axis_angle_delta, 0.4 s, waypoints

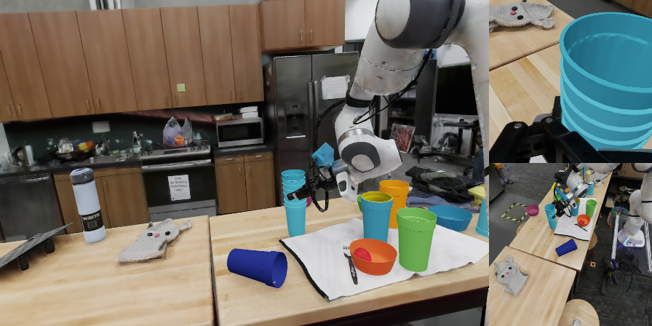R 619 74 154, 63 64 -44, 72 -70 2, 75. Camera -207 435 493, 94 -23 -24, -26 -96 -9

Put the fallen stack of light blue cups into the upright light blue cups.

position: 0.6 0.0 -0.4; rotation: 0.05 -0.76 0.65 0.2; gripper: 3.5
